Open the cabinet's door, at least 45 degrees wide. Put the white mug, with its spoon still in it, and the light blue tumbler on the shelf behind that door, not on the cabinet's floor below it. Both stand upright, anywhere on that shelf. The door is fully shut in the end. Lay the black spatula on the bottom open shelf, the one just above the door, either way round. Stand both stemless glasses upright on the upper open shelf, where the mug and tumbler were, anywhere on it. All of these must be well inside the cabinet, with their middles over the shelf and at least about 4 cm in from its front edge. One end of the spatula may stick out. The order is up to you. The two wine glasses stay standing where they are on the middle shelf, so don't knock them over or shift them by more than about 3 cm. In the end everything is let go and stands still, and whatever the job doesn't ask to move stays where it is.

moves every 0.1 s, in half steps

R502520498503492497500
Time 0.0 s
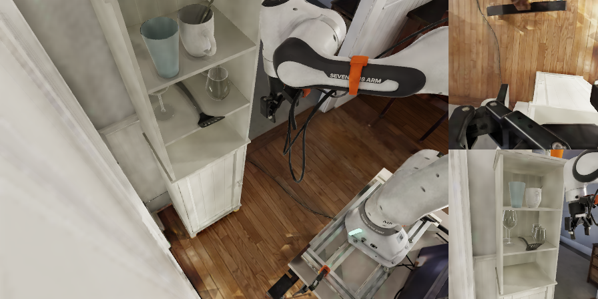C558 R545665385521598493420513441088e629593322

R505538495503486495500
R508566494506476491500
R510586494509468488500
R511584496511466488500
R512588494511464488500
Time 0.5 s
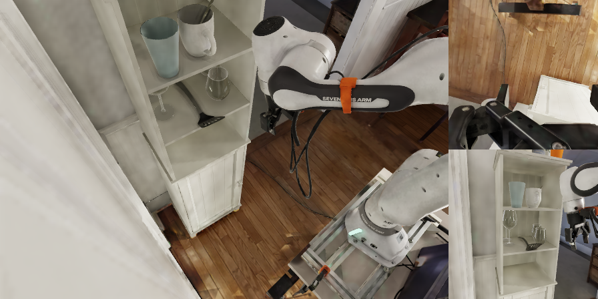C558 R546677384527596499430519431088e629593322

R513590495511462488500
R513584497511464488500
R513588495511464488500
R513590497511462488500
R513584497509464488500
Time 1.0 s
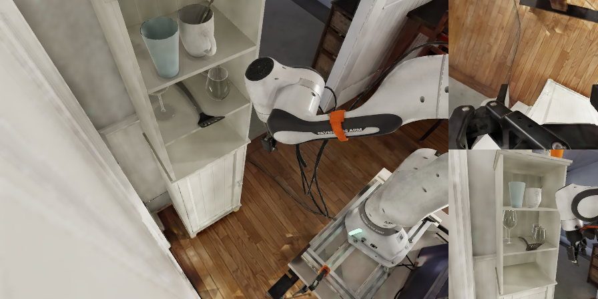C558 R548694382533594511448528419088e627593323

R511586496509462488500
R509590498509460488500
R506582499509462490500
R506586501507462489500
R505588503505460489500
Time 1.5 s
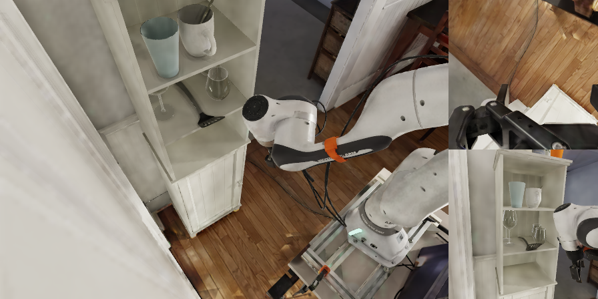C558 R550710381537590524469536412088e623593325

R503576505505464489500
R501582504503460488500
R497586505503458488500
R495574505502464490500
R495580505501462488500
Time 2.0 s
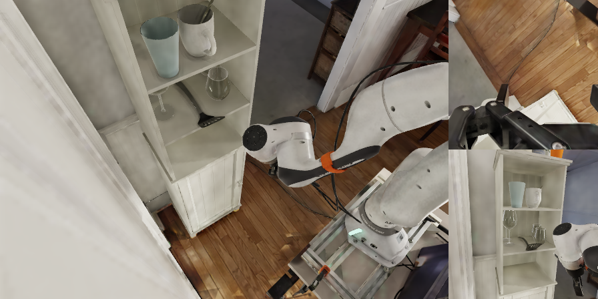C558 R551725382537587534493539408088e616593331

R492584506499460487500
R490572506498466489500
R490580508498464489500
R487586511499460487500
R488572509498468491500
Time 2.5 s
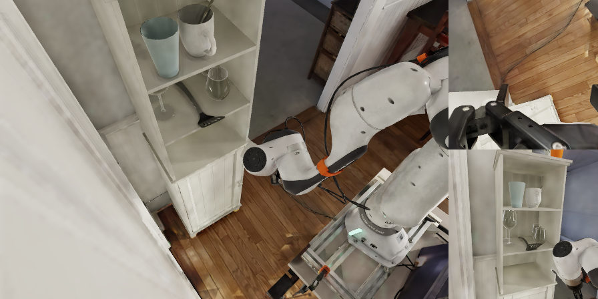C558 R550739383534584543519538410088e607596339

R488580509496466491500
R484584515496464489500
R486568517498470491500
R481578520496470491500
R476584523494466490500
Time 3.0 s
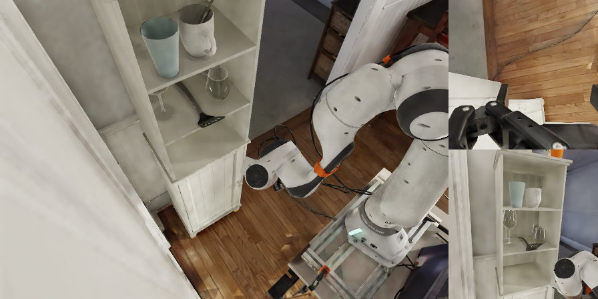C558 R550752384531582549542535416088e597601348

R476570523494472492500
R476578523494470490500
R474584525494464490500
R477570521495470493500
R477578521496466491500
